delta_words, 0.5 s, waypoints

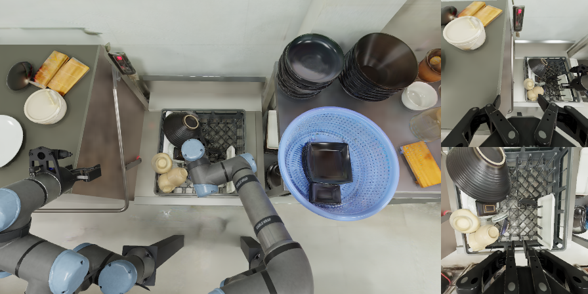R -101 1023 209, 0 100 1, 100 0 -4, 24. L -444 709 146, -1 88 47, 100 1 1, 88. Camera 1268, -1 96 29, 100 1 0

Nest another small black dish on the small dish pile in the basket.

R left 56 down 108 away 21 tipaway 4 cw 14 tipright 4 open 1
